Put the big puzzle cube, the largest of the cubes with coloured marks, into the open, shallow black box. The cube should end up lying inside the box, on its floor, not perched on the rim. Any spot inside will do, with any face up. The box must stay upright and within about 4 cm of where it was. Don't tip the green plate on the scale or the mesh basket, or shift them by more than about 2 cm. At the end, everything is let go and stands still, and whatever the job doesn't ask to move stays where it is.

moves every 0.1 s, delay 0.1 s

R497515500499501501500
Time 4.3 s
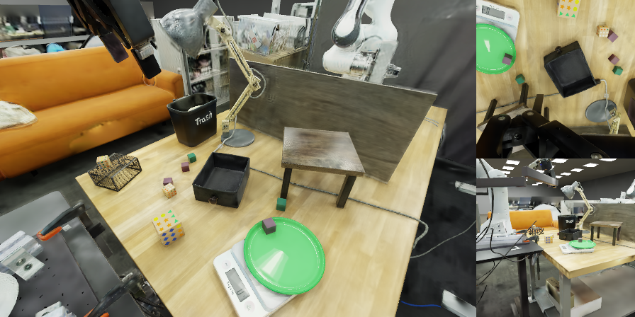C536 R463520330515596526428492569088e359446238

R495530500498502502500
R495529501
R496535502497503501500
R496538503497504501500
R496544503496504501500
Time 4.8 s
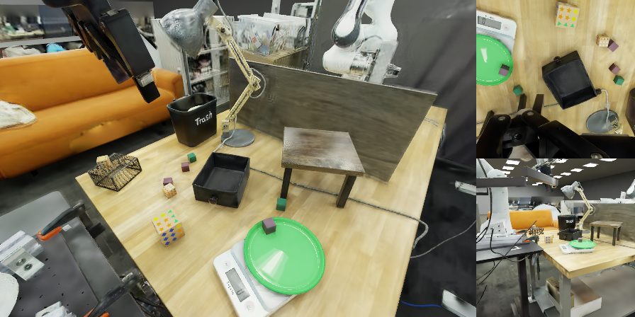C536 R460531330512597523429492570088e361444241

R498536502496504501500
R498537502496504501500
R498539502495505502500
R497545502495505502500
R499537502495504502500
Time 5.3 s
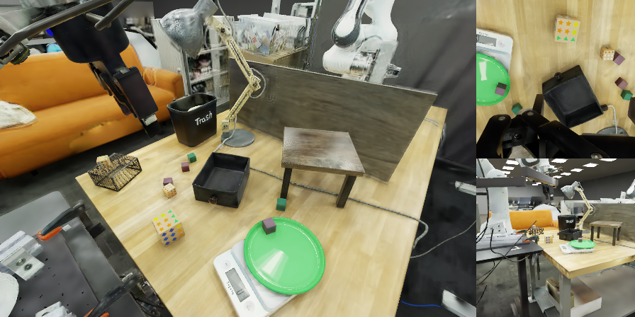C536 R457546330509598517432493573088e366439247

R499539502495504502500
R499541503495505502500
R498546504494505502500
R498538503495504502500
R498540504495504503500
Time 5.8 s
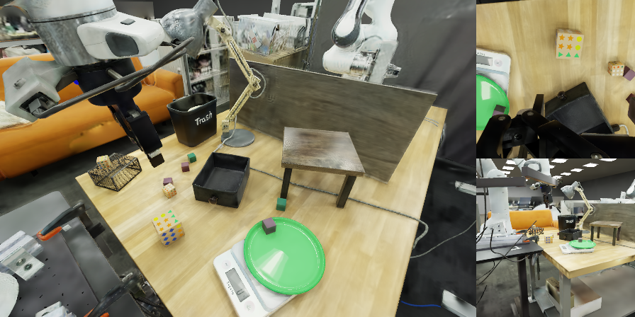C536 R455561329506599510436496577088e376433257

R498542504495505503500
R497547505495505503500
R498539506496504502500
R498542506496504502500
R498543506496504502500
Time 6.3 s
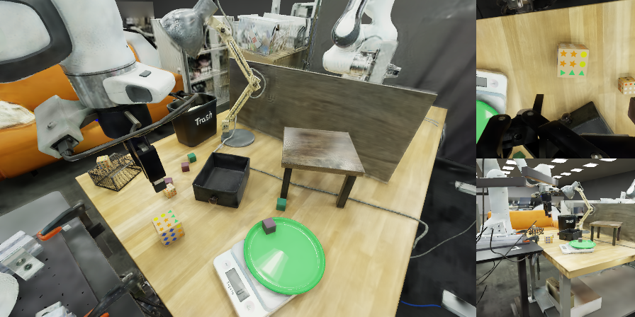C536 R454575329502600504439498579088e390430271

R499544507496504502500
R500539508497503502500
R502535508498503502500
R503530508
R503525508
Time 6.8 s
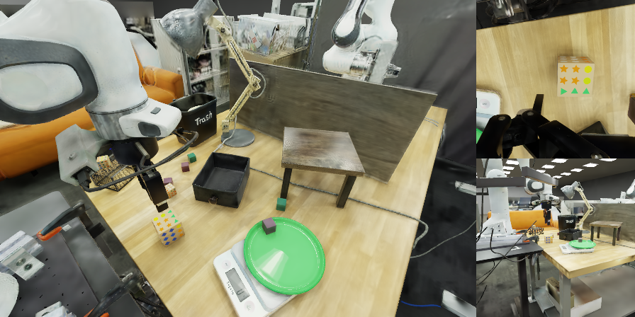C536 R452588329500600500441500581088e402430284

R502521508
R502517508
R502514507
R503512507
R503511506
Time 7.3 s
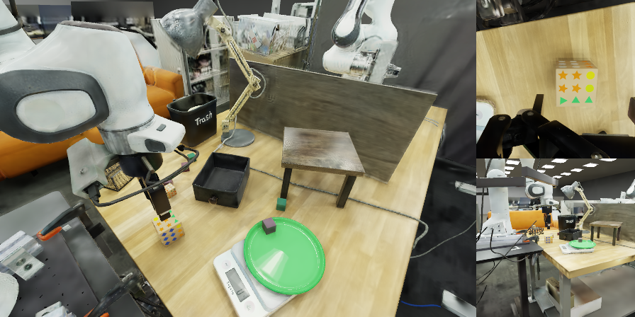C536 R452594329499600500443500582088e409432291

R503511506
R503509506
R503506505
R504504505
R504501505
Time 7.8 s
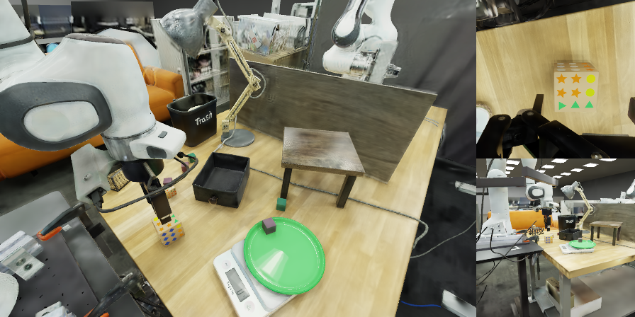C536 R451597329499600500443500582088e412434295

R504500505
R504500505
R503500504
R502500502
hold
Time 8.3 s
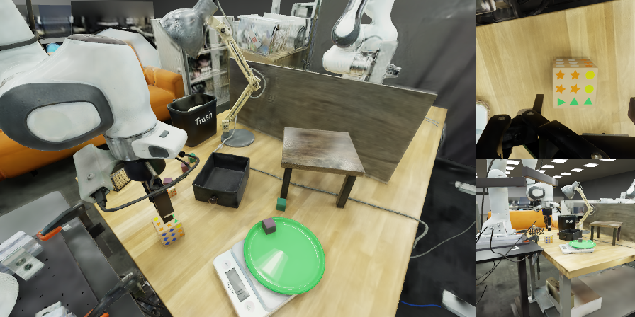C536 R452598331500600501443499582088e413434296

hold
hold
hold
R502511497499499500500
R503523495499497500500
R504531495499496500500
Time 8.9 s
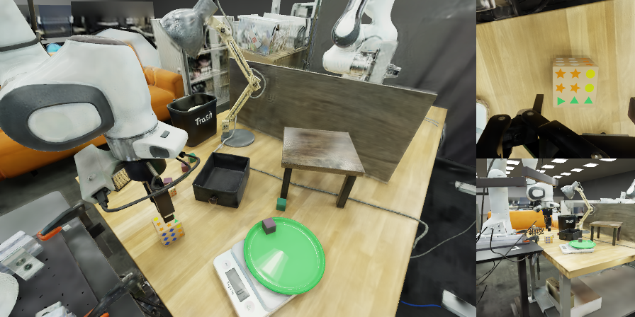C536 R453598331500600501442499581088e414435297

R504536495499497501500
R504534497
R504531498
R503523500
R502517500
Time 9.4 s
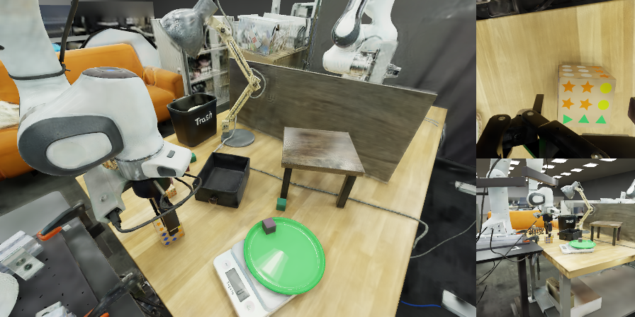C536 R453609329500600500439500580088e424441305

R502510500500500500460
R502505500500500500460
R502501500500500500460
R502499500500500500460
R501499500500500500460
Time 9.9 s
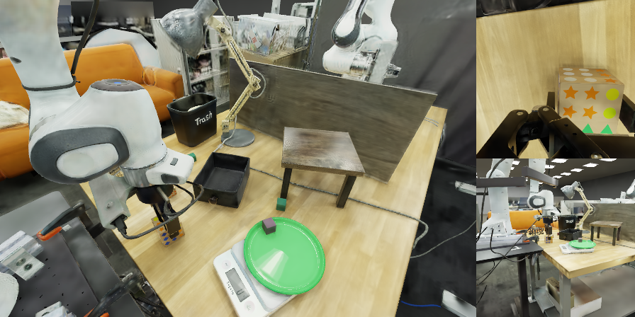C536 R454612329500600500439500580057e428445308

R501499499500500500460
R501499499500500500460
R501499499500500500460
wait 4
R499488499
R498476498
R501456503
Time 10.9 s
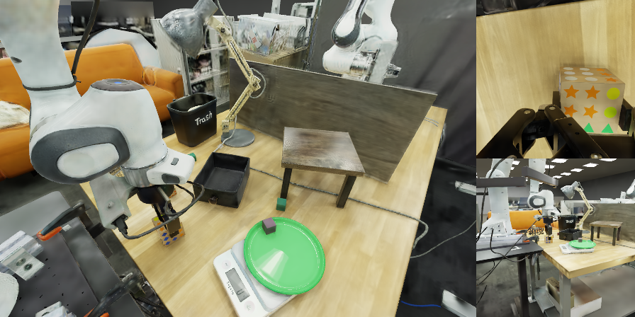C536 R454612330500600500439500580056e425443306

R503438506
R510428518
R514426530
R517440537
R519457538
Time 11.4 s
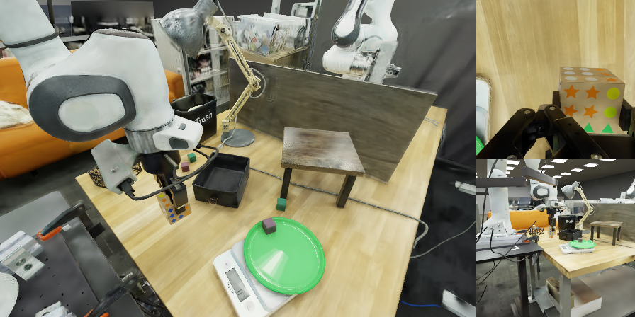C536 R460594335500600500438500579055e414435296

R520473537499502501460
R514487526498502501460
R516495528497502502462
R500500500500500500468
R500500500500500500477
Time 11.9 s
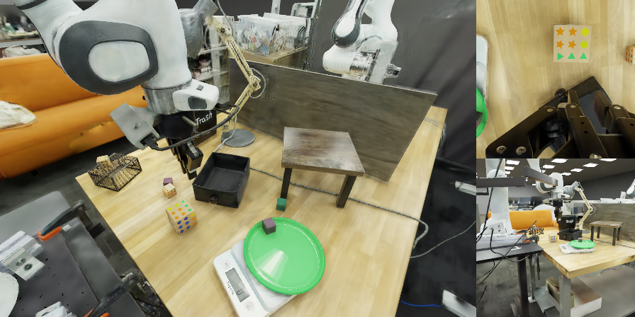C536 R469583346501600502438499578018e409433292

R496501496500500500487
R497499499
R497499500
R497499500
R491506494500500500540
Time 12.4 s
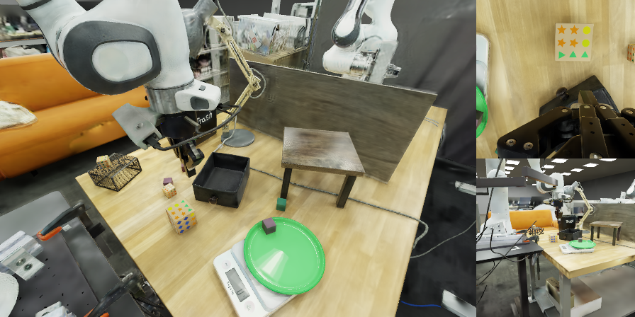C536 R469583346501600502438499578000e410433293

R486512489500499500540
R481520483499498500540
R479523482499498501540
R481524483499498501540
R485520488499499501540
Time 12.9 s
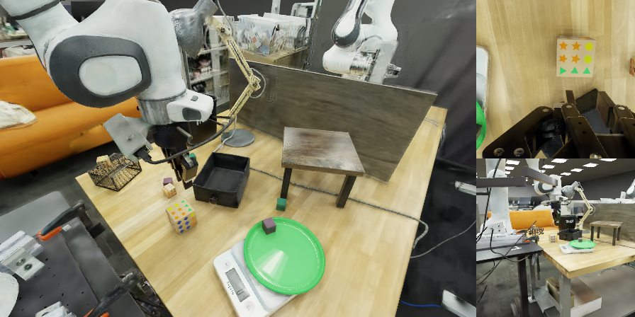C536 R465588342501600501437499577034e410433293

R489518491499499500540
R491516494500500500540
R492515495500500500532
R492514496500500500523
R493514497500500500514
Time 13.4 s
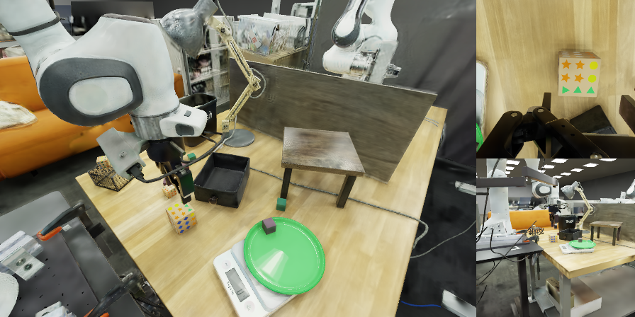C536 R461593338500600501436500577082e413434296

R493513497500500500505
R492513497
R492512498
R493509499
R495506501
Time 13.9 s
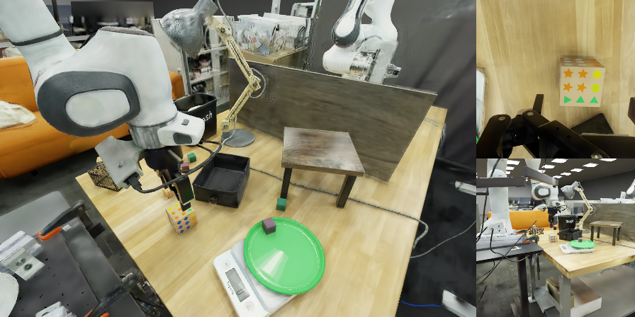C536 R460596336500600500436500577088e415435298

R496504501
R496503502
R496503502
R496503501
R497503500
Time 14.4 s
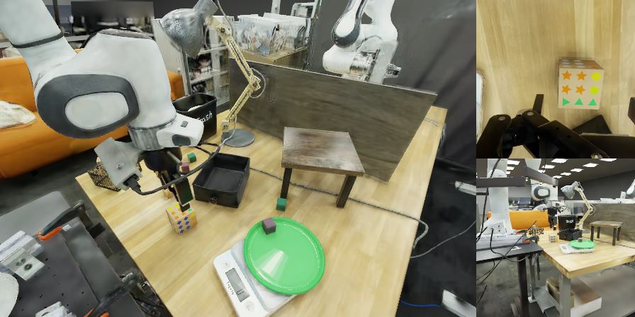C536 R459597337500600501436500577088e415436299

R499502500
hold
hold
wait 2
R502511501500499500500
R503522501
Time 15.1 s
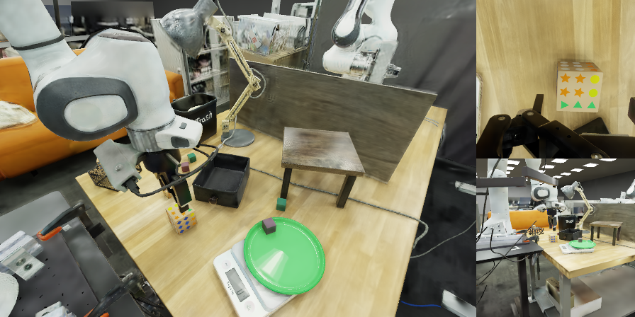C536 R459598337500600501436500577088e417437301

R503531501499498501500
R504536501
R505534502
R506530503
R506523503
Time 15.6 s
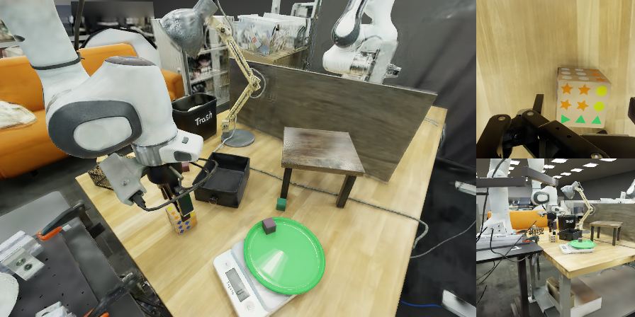C536 R459608336500600500435500576088e423442307

R505517503
R505510503500500500460
R504506503500500500460
R504503503500500500460
R504501503501500500460
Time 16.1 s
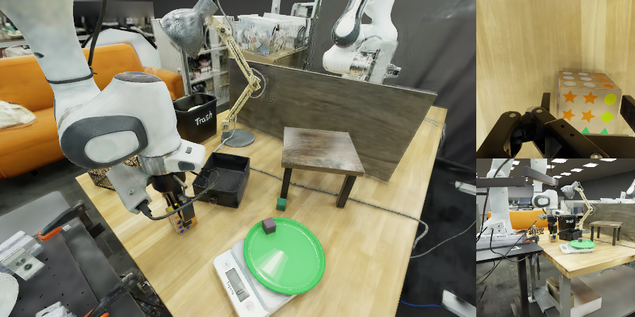C536 R459612336500600500434500576071e427445310

R503501503501500500460
R503501502500500500460
R503501501500500500460
R502501501500500500460
hold
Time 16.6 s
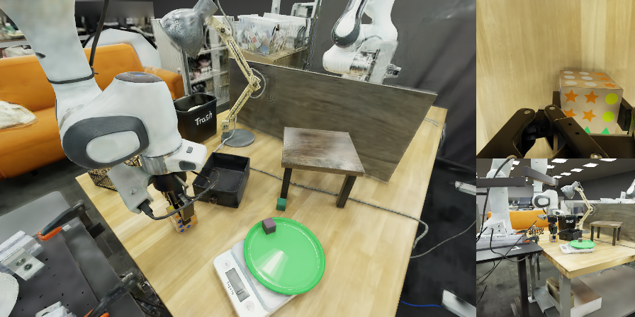C536 R460612337500600500434500575056e427445310

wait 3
R500489499
R499477498
R501455502
R503434505
R511422519
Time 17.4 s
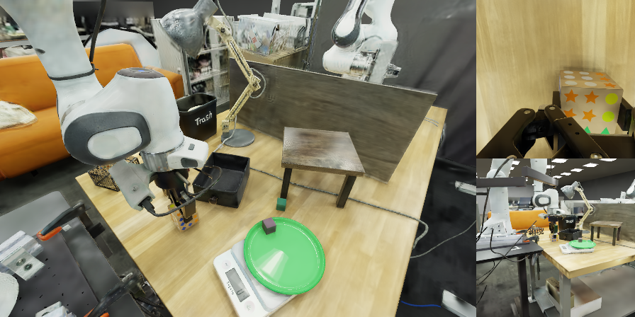C536 R461609338500600500435500576056e425444308

R516418531
R519434537
R520453537
R520471535
R514485525497502501490
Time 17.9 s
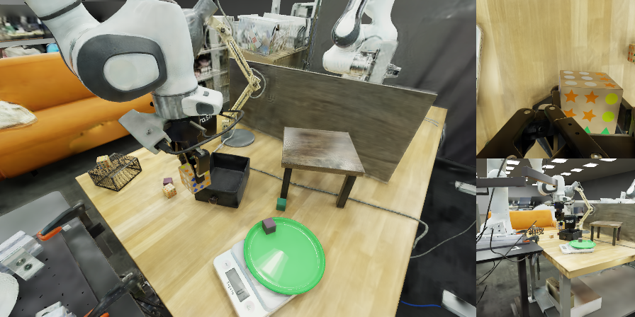C536 R470586350501600502433499574056e413435298

R516494527497502501490
R519499530497502501490
R521501533497502501490
R519502531497502501490
R515506527497503501490
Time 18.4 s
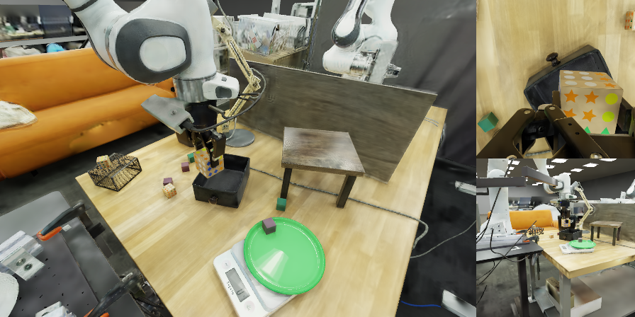C536 R480584361501600502433499574056e417438303

R510508523497503501490
R507508519498503501490
R504507516498502501490
R502504514498502501490
R501502512498503501490
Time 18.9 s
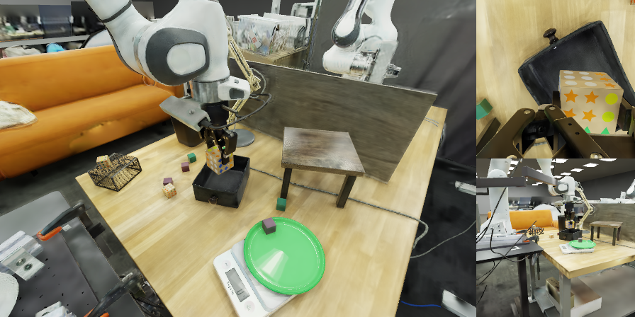C536 R484588367501600501433500574056e422442308

R500501511498503501490
R499500510499503501490
R499500510499502501490
R498499509499502501490
R497498507499502501490
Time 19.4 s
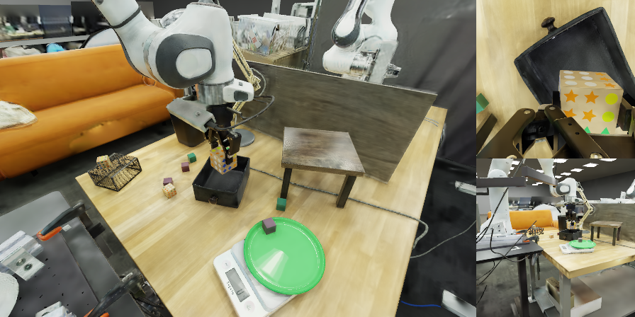C536 R487590370501600501433500574056e424444311

R495497505499503502490
R494496504499503502490
R494495503498502501490
R495495502
R496495501
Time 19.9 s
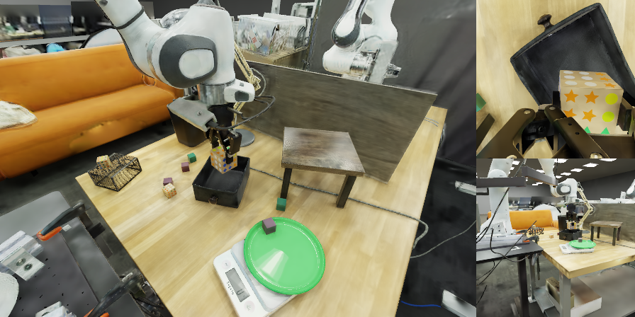C536 R486590371500600501434499575056e424445312

R498496499
R500497497
R501497496
R501497496
R501497497
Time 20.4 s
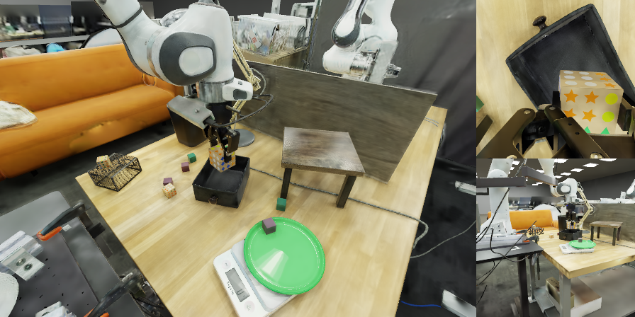C536 R486590372500600500435500576056e424445312

R499498498
R499499499
R498500499
R498500498
R498501498
R499500498
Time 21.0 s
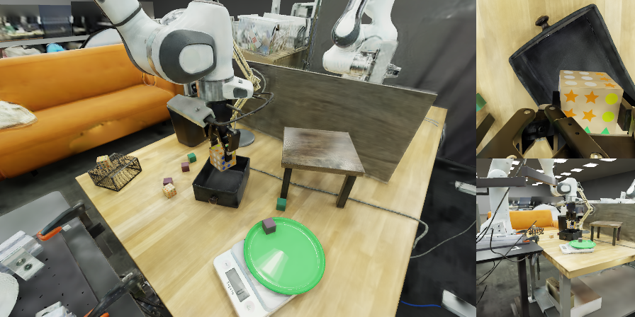C536 R486589371500600499434500575056e423445312

hold
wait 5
R502512502
R503524502
R504535503
R506543505501500500490
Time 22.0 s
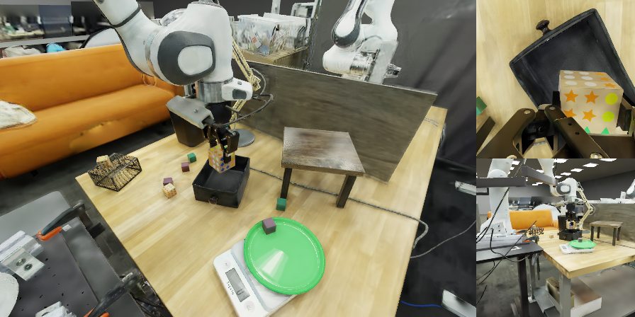C536 R485591370500600499434501575056e424446313

R506545506
R507543508
R507536510
R507531511
R507525512503501500490
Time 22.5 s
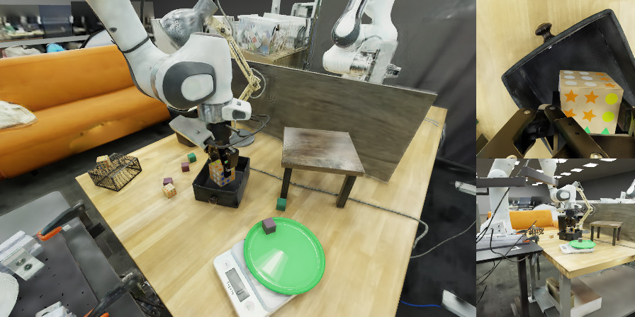C536 R485602369500600497434502575056e428450318

R507521511503501501490
R506516511503501501515
R506512511503501501515
R506510510503501501515
R505509510503501501509
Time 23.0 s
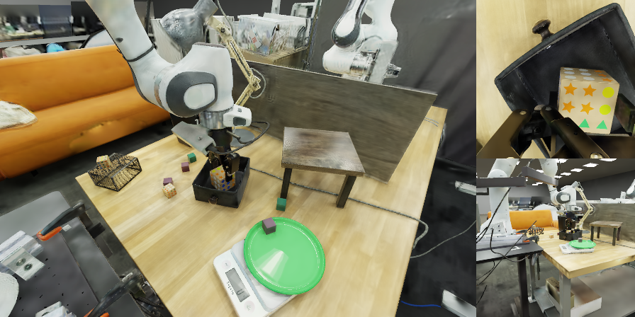C536 R485606369500600497434502575066e430453320

R505510509503501501500
R504510509503500501500
R504510507
R503508504
R502505502
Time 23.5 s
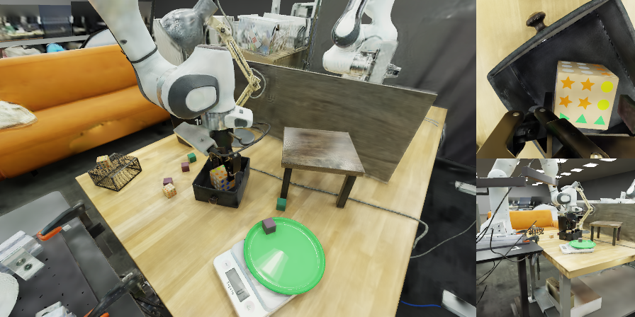C536 R486607371500600499435500576071e431454320

R501501501
hold
R497487498
R494477495
R494460494
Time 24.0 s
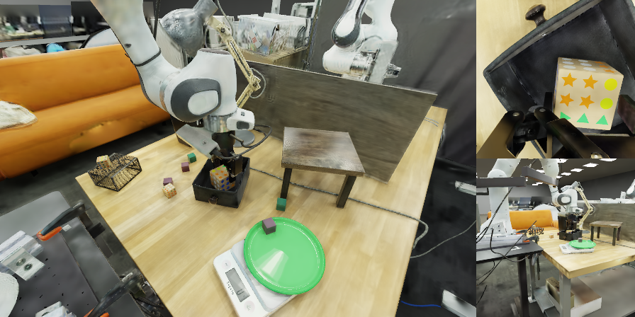C536 R487608372500600500434499576071e432455320

R492445493
R489432488
R486425484
R483427479497500501517
R480432476497500500517
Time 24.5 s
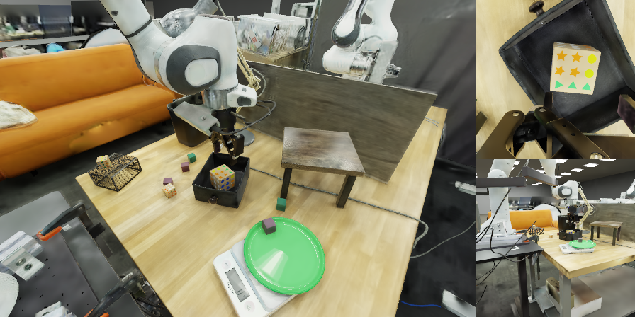C536 R488589374500600503434498575073e426446313

R481453476497500500515
R483472479496501500505
R486488481496501501500
R488496484496501501500
R490498486496502500500
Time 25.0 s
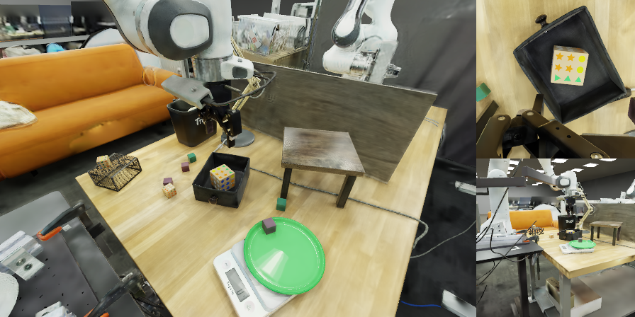C536 R486577372500600504434497575088e419439305

R492497488496502500500
R493496490497502500500
R495495494
R497495496
R499497498
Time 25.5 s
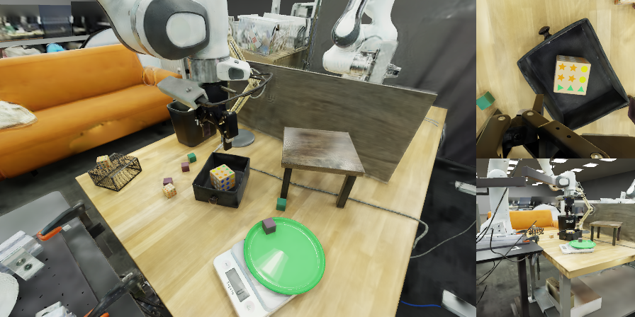C536 R483577369500600500435499576088e418439305

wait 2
R501502501
R501502501
R501502501
R501502501
R501502501
R501502501
R501502501
R501502501
R501502501
R501501501
R501501502
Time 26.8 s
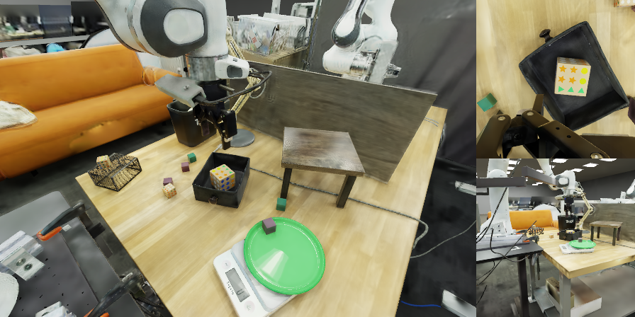C536 R483577368500600500435500576088e417438304

R501500502
R501500502
R502500502
R502500502
R502500502
R501500502
hold
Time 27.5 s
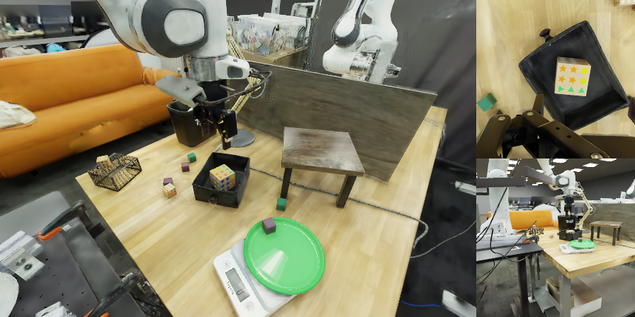C536 R483577368500600500435500576088e417438304

done
